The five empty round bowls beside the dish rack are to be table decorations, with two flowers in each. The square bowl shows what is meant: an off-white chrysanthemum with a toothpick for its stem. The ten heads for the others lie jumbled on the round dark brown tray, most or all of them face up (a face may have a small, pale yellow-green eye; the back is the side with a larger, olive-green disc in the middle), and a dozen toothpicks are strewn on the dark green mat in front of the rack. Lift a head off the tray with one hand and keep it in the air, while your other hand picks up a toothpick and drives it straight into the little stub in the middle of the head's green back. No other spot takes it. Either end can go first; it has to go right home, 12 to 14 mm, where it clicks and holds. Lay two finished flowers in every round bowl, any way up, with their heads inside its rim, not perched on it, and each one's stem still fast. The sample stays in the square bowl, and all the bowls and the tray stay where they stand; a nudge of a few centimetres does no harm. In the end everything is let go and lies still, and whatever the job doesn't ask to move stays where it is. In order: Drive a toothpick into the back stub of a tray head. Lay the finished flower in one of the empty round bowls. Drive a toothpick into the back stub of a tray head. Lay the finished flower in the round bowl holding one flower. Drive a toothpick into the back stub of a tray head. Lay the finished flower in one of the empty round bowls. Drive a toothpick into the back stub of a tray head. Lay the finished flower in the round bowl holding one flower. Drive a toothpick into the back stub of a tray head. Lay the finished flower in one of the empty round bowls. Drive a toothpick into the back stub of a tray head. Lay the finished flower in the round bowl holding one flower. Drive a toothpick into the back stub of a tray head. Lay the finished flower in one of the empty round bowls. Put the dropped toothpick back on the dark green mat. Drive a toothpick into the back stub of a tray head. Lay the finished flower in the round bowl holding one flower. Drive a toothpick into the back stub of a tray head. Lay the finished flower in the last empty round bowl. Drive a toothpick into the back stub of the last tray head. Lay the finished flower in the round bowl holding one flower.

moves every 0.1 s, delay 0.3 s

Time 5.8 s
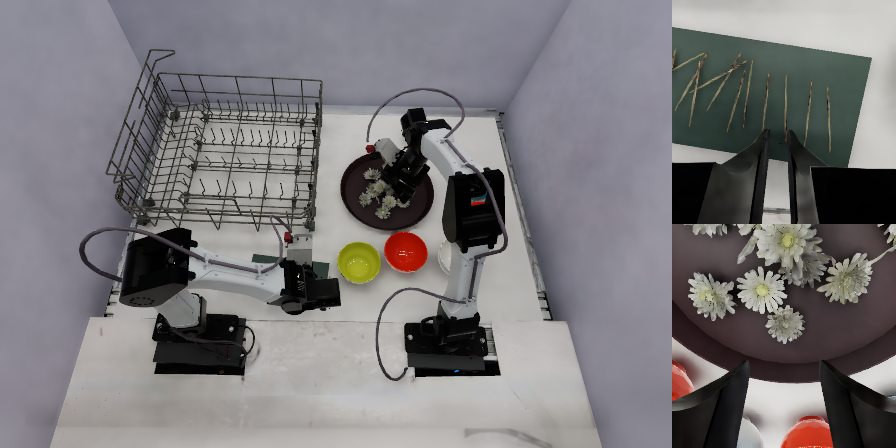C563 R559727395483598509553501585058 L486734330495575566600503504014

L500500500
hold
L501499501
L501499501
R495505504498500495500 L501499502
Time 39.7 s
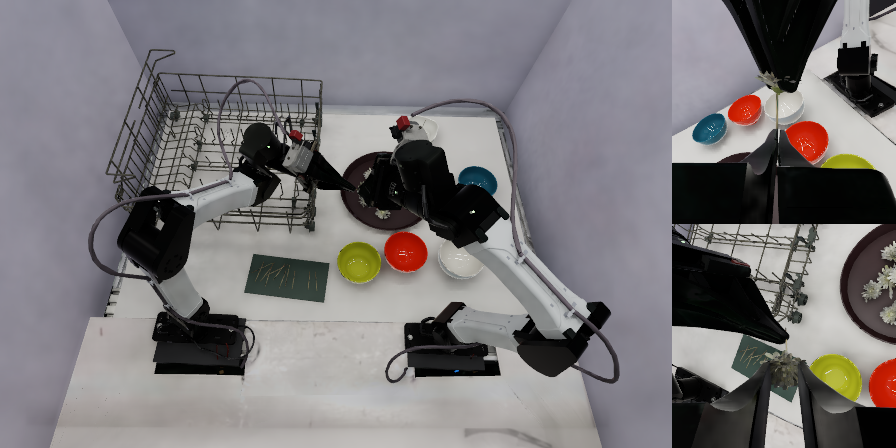C563 R524662356456554571589538526023 L518668359591493458462531413001

R500503500499500499500 L500498499
R499505501498500498500 L500498499
R499505501
R499505501
R500503500
R500503500
R500503500
R500502500
hold
R502501499
R502501499
R503499498 L501499500500499500514
R503498498500501500500 L501499500500499500513
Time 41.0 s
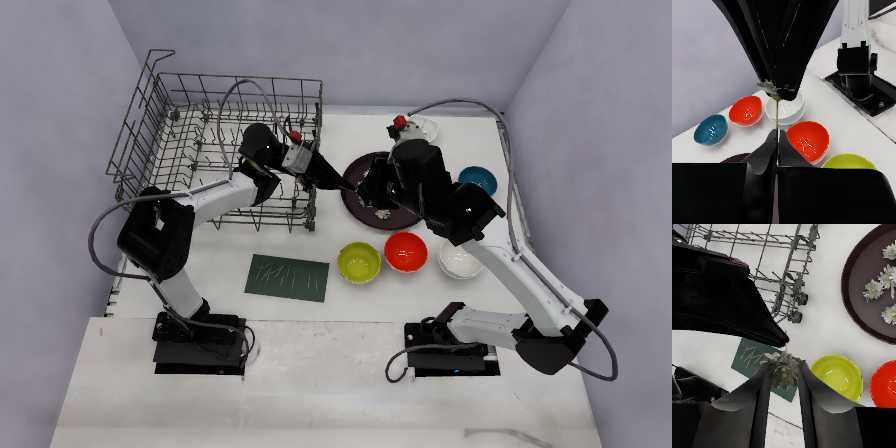C563 R523663357456555571589538526022 L518667358591493458462532413001

R507501491502502498500 L499498496494494502511
R512500484505503497500 L495499494487489504500
R515509480508505496500 L500504486480483507500
R515515480511507495500 L507513480476481509500
R515523485513510495500 L510525481473480511500
R511525492514512495500 L508535487474479513500
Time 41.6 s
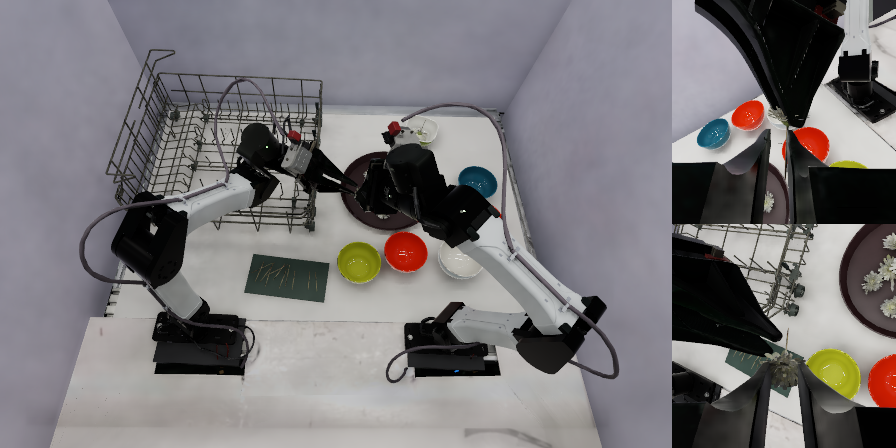C563 R522667354457558569590535527022 L518663355592491461465532412013

R509515500514512498500 L504538499477480513500
R508513503515513499500 L499541501479480514500
R508513503516514500500 L495542500479480515500
R507510501515512501500 L493542499481483514500
R507513500515513501500 L489544496482482515500
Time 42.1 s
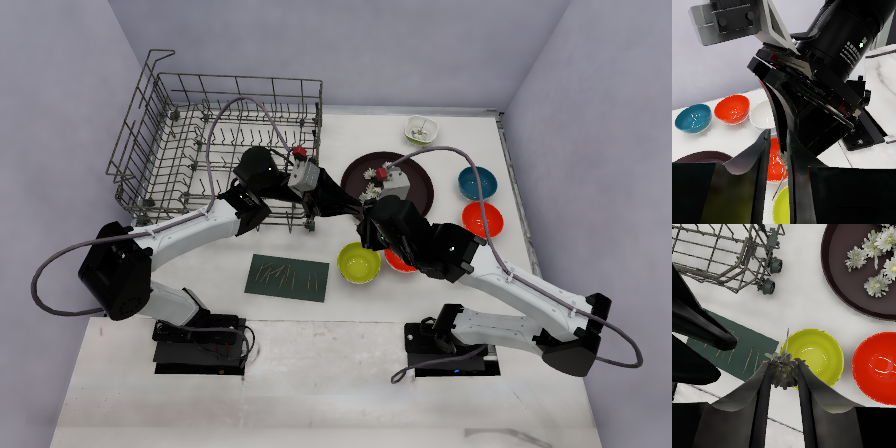C563 R525683345465558573594520529022 L521663344597491479480512403013

R507513501515514501500 L486548496482482516500
R507510501514513502500 L486549496483483516500
R507513501514513501500 L482552496484483516500
R507513502514513501500 L481553498485483517500
R506515501514512500500 L480555497486484517500
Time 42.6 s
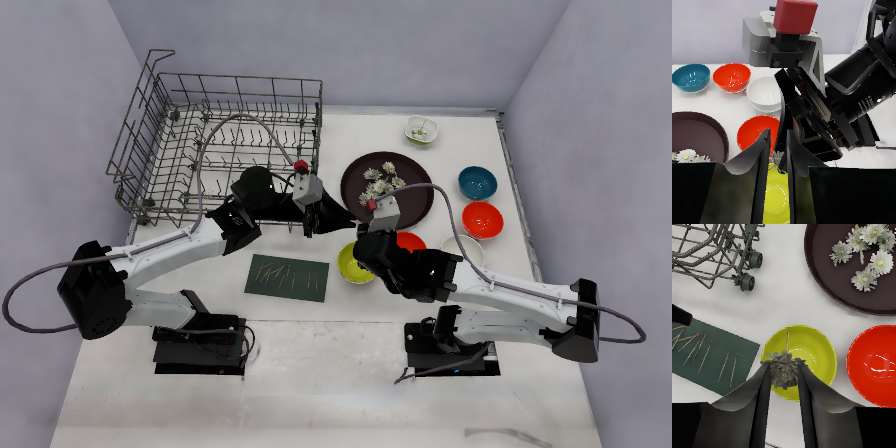C563 R525697342473552581596509526022 L518670340600500498498497400013

R506512501513511501500 L481551498488485516500
R505504503512511503500 L482547499490487514500
R505499504511510504500 L483544501491489513500
R504496504510509504500 L485540501491491511500
R505496504509508503500 L487536501492493510500
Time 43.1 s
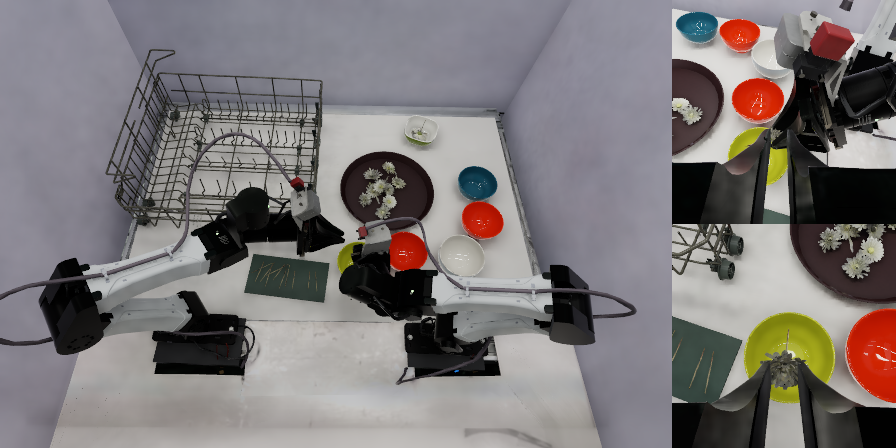C563 R525709339481546587598500521022 L513680336598512513515488402013

R505495503509507502500 L489534499493494509500
R505495503509506502500 L490532498493495509500
R506495503509506502500 L490531498494495508500
R506495503508506502500 L490530498494495508500
R505492504508506502500 L491529499494496507500
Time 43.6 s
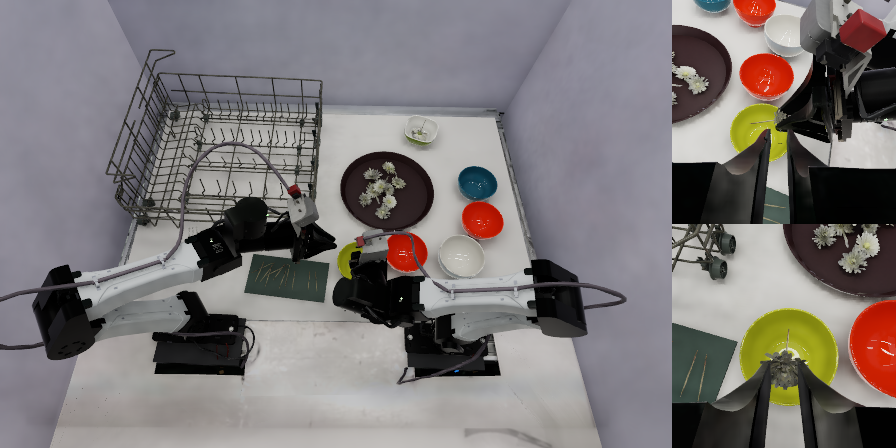C563 R525713338485542589599499517022 L509686336596520521524486404013

R505490504507505502500 L493526499494497506500
R505488505507505502500 L494524500495498506500
R505487505507504502500 L495523500495499505500
R505487505507504502500 L495522499495499505500
R505487504507504502500 L496521499495499505500
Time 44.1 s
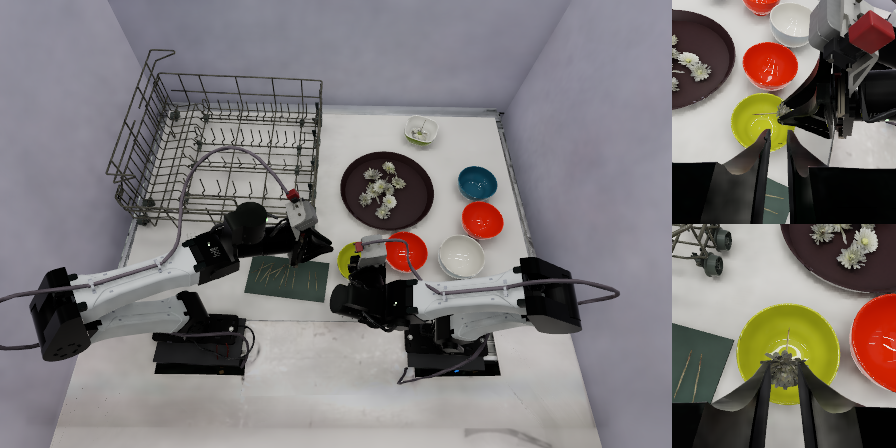C563 R525715337487541590599498515022 L507688335594523524528485405013

R505488504506504502500 L496518500496499504500
R505490503504503501500 L498512501497499503500
R504493503503502500500 L499507501
R502495502 L501504501
R500496501 L501503501
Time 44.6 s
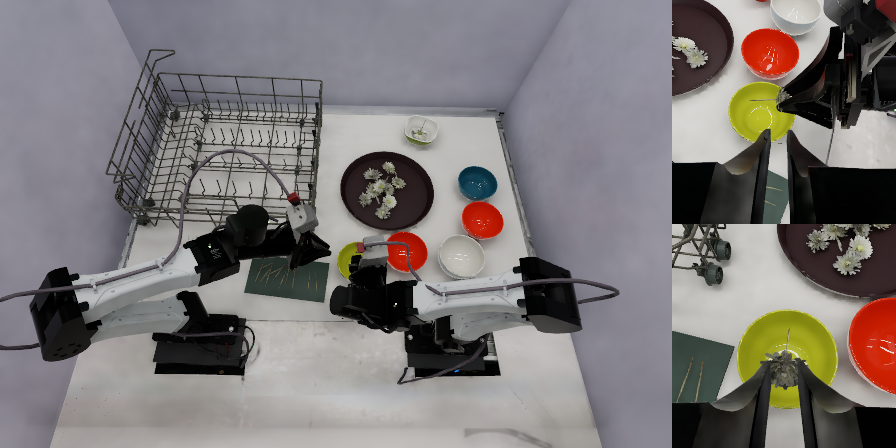C563 R526714338488537592599499513022 L506692335593527524529483406013

R500498500 L501502501
hold
hold
R498499500
R498500500
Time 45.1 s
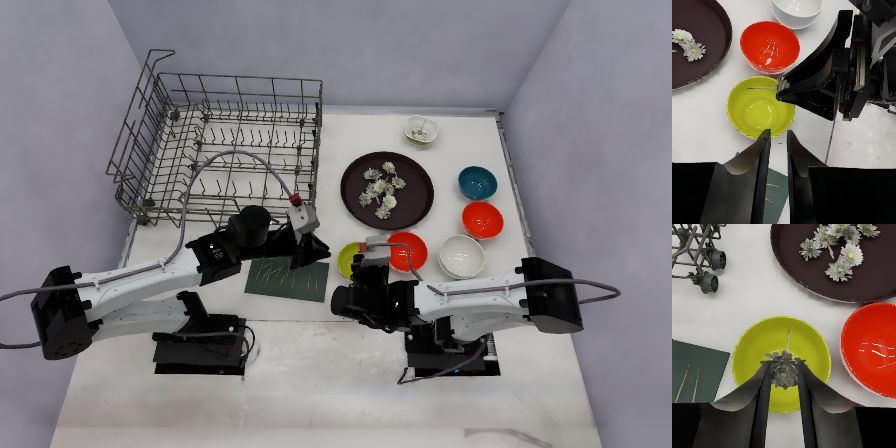C563 R527712339490535593599499511022 L506694335593529524530482406013

R498499500
R498499500
R498500500
R498500500
R498500499
R498500499
R498500499
hold
